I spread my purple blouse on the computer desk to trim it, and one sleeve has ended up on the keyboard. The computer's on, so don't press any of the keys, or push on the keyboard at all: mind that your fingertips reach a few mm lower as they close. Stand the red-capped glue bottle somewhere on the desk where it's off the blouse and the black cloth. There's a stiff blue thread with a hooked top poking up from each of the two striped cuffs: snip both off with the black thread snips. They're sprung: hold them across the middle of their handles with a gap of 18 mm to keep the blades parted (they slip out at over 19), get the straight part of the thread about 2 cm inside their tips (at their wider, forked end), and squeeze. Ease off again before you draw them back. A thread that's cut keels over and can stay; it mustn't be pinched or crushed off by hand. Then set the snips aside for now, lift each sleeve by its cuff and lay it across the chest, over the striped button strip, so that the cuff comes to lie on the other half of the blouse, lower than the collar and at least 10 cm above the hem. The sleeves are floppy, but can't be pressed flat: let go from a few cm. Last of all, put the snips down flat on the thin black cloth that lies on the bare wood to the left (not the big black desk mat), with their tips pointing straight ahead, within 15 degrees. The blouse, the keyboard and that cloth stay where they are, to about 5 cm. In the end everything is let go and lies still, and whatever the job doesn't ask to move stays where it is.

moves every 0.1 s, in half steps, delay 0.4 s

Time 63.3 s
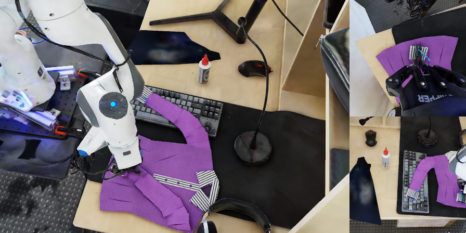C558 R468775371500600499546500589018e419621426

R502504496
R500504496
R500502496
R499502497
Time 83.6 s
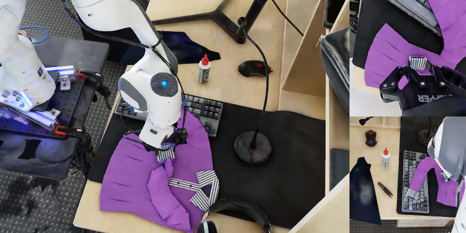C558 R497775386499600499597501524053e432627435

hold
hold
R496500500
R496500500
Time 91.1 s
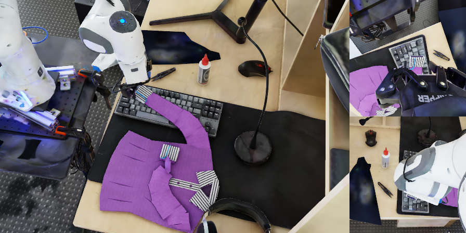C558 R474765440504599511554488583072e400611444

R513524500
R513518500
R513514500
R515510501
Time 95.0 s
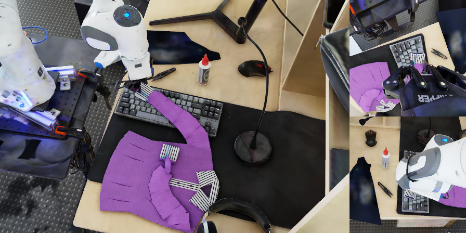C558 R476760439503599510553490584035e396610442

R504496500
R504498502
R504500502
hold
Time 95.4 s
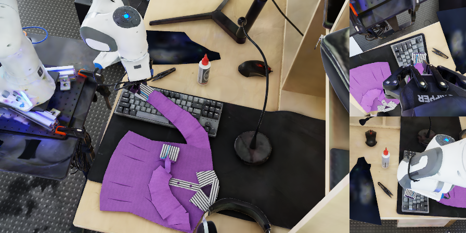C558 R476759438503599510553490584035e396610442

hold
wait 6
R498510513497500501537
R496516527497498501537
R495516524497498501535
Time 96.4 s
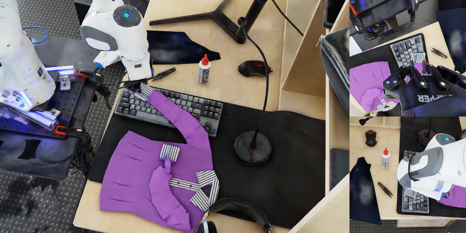C558 R477759438503599510553490584035e396610442

R497514516498498499526
R498526508499500497517
R500532504499500497508
R502540505
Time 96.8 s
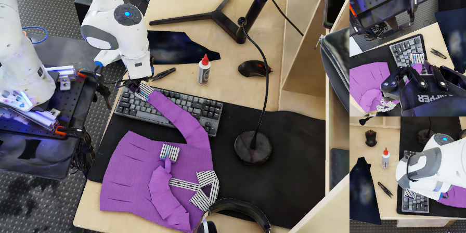C558 R476759441502599510553490584055e396610442

R504540506
R505534504
R508530502
R509526500
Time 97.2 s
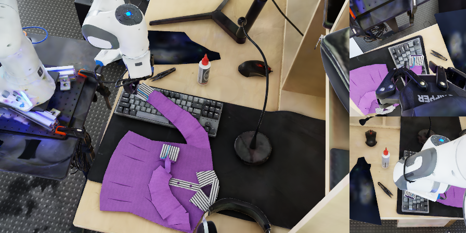C558 R476761441501599510553491584072e398610443

R511526501
R511526501
R511524501
R510518498
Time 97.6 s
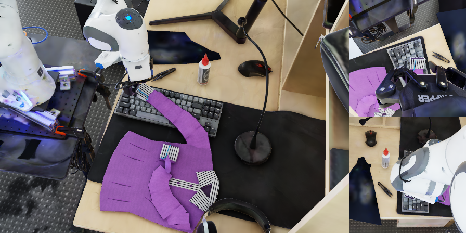C558 R475766442501599510554491584072e403611445

R511514496498498495500
R509510495498498495500
R509506495498498495500
R509506495498498495500
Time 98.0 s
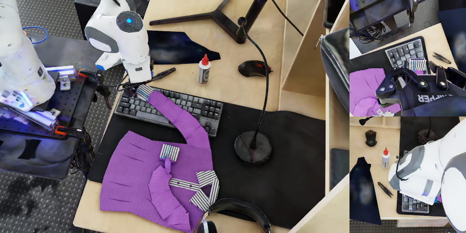C558 R475768443501599510553491584072e406612447

R509506495498498495500
R506506496
R504506497
hold
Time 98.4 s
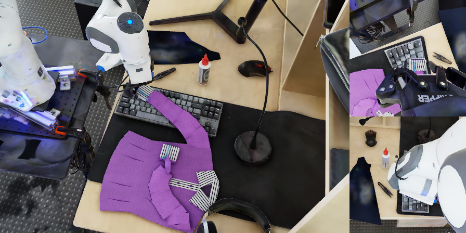C558 R476768443501599511553490584072e407612447

hold
hold
hold
hold
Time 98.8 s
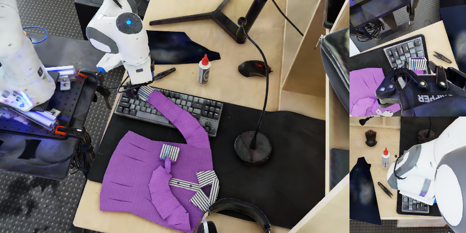C558 R476769443503599510552490585072e408613448

hold
hold
hold
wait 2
R499498502500500500468
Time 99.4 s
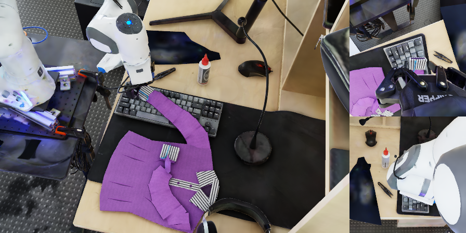C558 R477769442503599510552490585072e408613448

R497498501500500500468
R497498501500500500471
R497498501500500500480
R497498501500500500487
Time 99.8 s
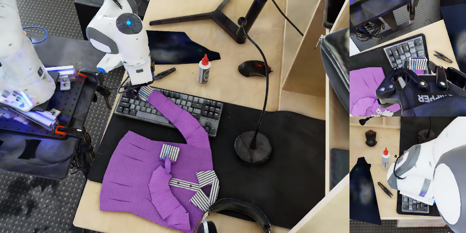C558 R477769442503599510552490585070e408613448

R497498501500500500487
R497498501500500500487
hold
hold
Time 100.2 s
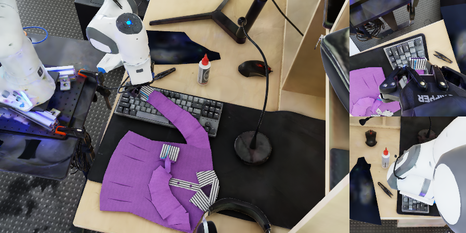C558 R477769442503599510552490585053e408613448

hold
hold
hold
hold
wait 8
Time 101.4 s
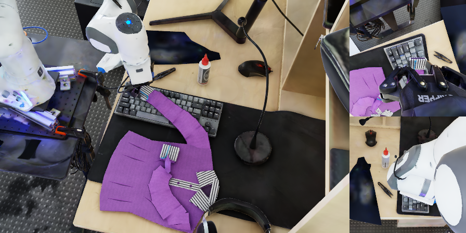C558 R476769442503599510552490585053e408613448

hold
R502480496
R504460493497500501490
R507426477495498502490
R510396465494498504490
R507380432495488502490
R506374401495478502490
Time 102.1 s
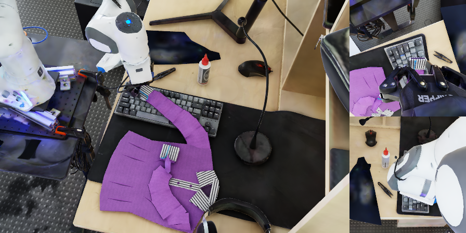C558 R477768442503600509552491585053e406612447

R502378369495468502490
R499386352495458502490
R501402343495446502490
R509416337495436502490
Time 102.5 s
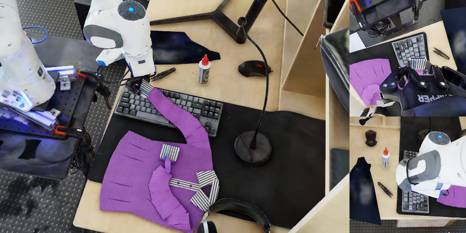C558 R478754434501600504547496588053e393610440

R517438334496426503490
R526458334496418503490
R532476335496412503490
R540492337496410505490
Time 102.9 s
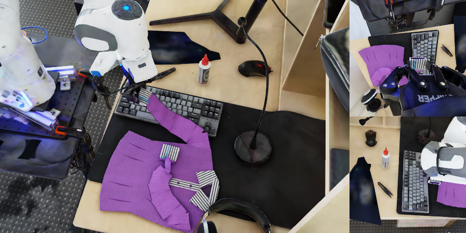C558 R477739412502600501526498596053e381609435

R547508340496408507490
R553520341496408507490
R557544343494408508490
R560566342494410508490
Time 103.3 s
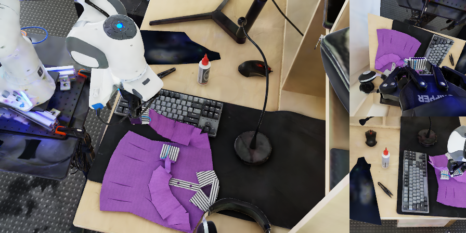C558 R478733389504600501486499599053e383610432

R555594347492416507490
R552614354494422508490
R547630376494432508490
R547638396496442505490
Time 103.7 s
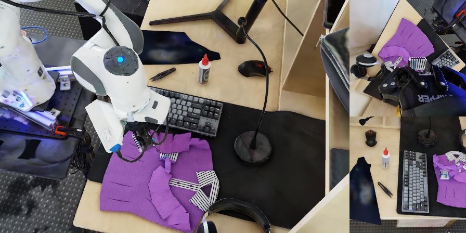C558 R482735368504600502445500584053e400612433

R541636420496456503490
R536632440500468500490
R531622455501476498490
R528616465502480496490
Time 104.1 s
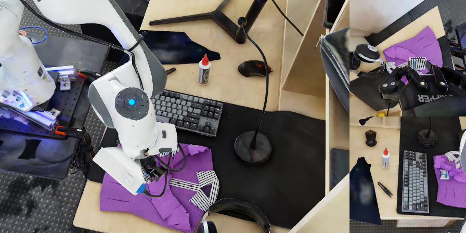C558 R485749351500600501420500561053e421621430

R528586474500486496490
R528558483500490496490
R529536487501494494490
R530524493501494494490
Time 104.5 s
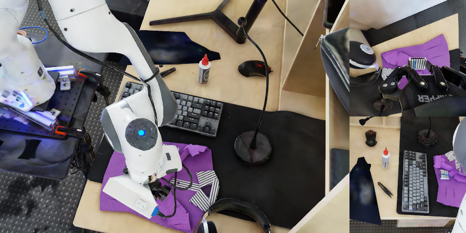C558 R485765344498600500413498550053e432630425

R528522494504496493490
R525524494503496495490
R519524494
R512520495
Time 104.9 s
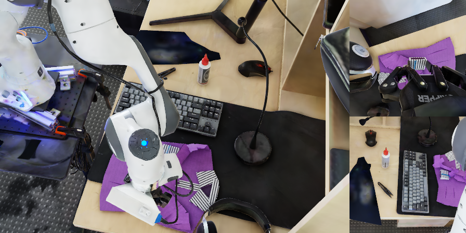C558 R486769343497600499412498548053e435634422

R506514496
R503506499
hold
R500494500
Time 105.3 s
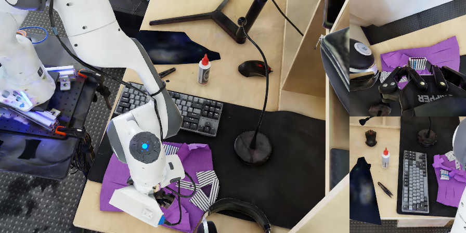C558 R488772342499600500412499547053e436635421

R499492502
R496494503
R496494503
R496494503
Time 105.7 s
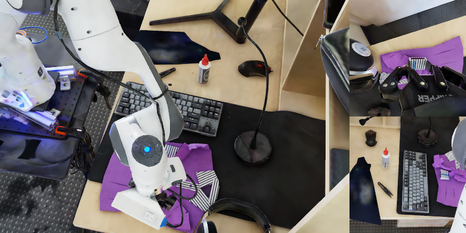C558 R489773342499600500411499546053e437637421

R496494503
R496494503
R496494503
R496494505501500498519
R496496505500500500519
R496498505500500500519
R495500506500500500511
R496500505
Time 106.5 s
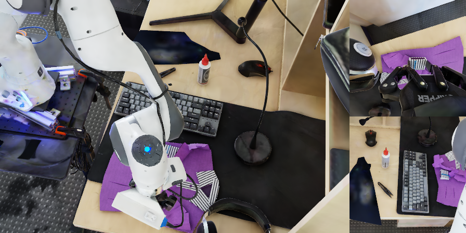C558 R489773341500600500411500546053e437636421

R496500503
R498468504
R501436503
R502402528500502500500
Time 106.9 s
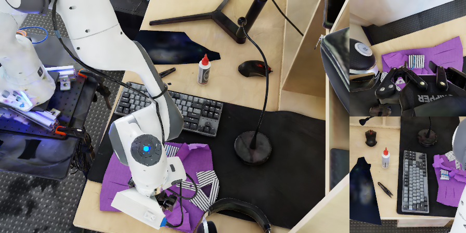C558 R489772342500600500411500547072e437636421

R499378557501506503500
R496400612503514504492
R496432658503520504492
R492468688503524504488
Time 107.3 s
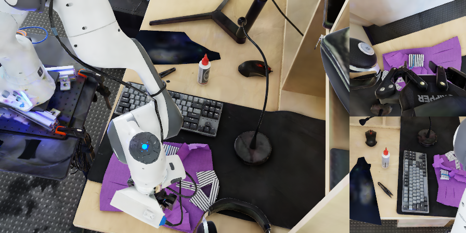C558 R490767341501600499411501546072e434632423

R490490698500524504495
R489496691498526504491
R490494684497526501495
R491492676496526498491
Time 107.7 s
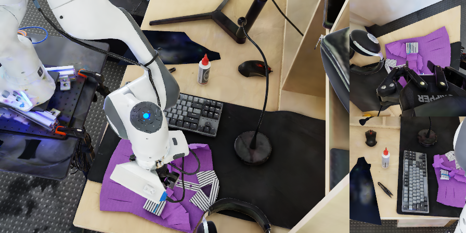C558 R491755355501600501414501551064e426624429

R495490674496526498495
R500494674496528498492
R506496674496528498500
R510500674497528496493
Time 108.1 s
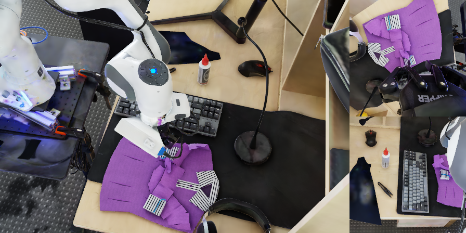C558 R491755389499600501421498561053e415616438

R511504673496528498500
R513506669496526498494
R516508668496526498500
R518508667496528498493
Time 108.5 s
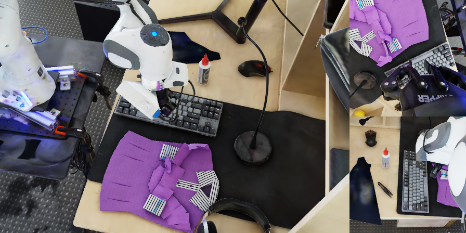C558 R491755418499600502429498571044e408613443

R518510667496528498500
R519532647496524498495
R521556626496522500500
R520582581496516500500
